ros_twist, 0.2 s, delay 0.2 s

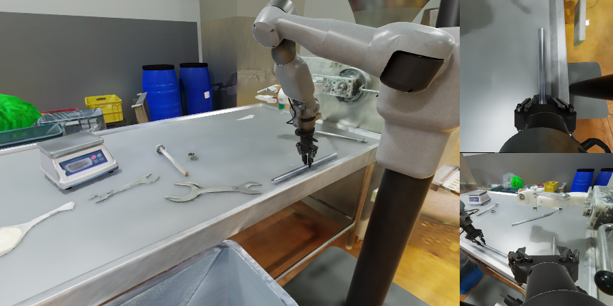R 294 -437 270, 74 34 -58, 41 -91 -1, 89. L 341 17 18, -2 -26 -97, -100 4 0, 21. Camera -189 867 506, 72 -56 -41, -61 -79 -1

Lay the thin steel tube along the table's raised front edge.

right_twist: {linear: {x: 0.000, y: 0.000, z: 0.000}, angular: {x: 0.00, y: 0.00, z: 0.00}}
right_gripper: {position: 0.089}
left_twist: {linear: {x: 0.001, y: -0.002, z: 0.001}, angular: {x: 0.02, y: 0.01, z: 0.01}}
left_gripper: {position: 0.038}
